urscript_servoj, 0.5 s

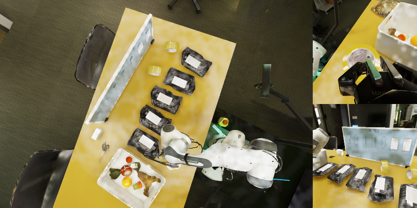R joints 14 -15 4 -144 47 109 53, 322 273 140, -34 62 -70, 88 48 0, 32. Camera 529 31 1432, 3 -6 -100, -89 -46 0
servoj([0.2379, -0.2548, 0.0626, -2.5112, 0.8256, 1.9110, 0.9315])
rq_move(162)

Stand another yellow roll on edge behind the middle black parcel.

servoj([0.2359, -0.2729, 0.0573, -2.4864, 0.8123, 1.8792, 0.9582])
rq_move(253)
